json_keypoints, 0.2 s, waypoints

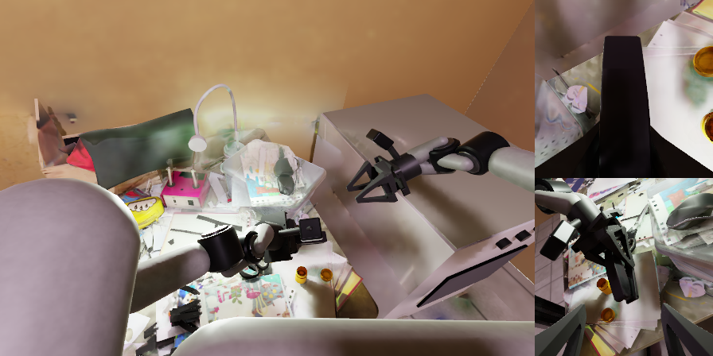R 468 -143 185, -23 86 -46, 91 3 -40, 59. L 415 -13 71, 38 -60 -70, -91 -10 -41, 28. Base. Camera 64 58 618, 72 0 -70, 1 -100 1
{"right": {"points": [495.5, -245.8, 239.7, 431.5, -143.9, 201.0, 504.1, -141.4, 169.1]}, "left": {"points": [369.1, 58.2, 155.7, 393.5, -15.9, 61.4, 436.7, -11.0, 80.8]}, "base": [0.0, 0.0, 0.000]}

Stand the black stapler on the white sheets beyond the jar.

{"right": {"points": [492.5, -252.7, 243.8, 430.1, -150.2, 203.8, 504.2, -148.3, 173.3]}, "left": {"points": [395.1, 67.9, 146.2, 408.8, -7.2, 53.0, 428.4, -4.8, 56.1]}, "base": [-0.1, 0.1, 0.000]}
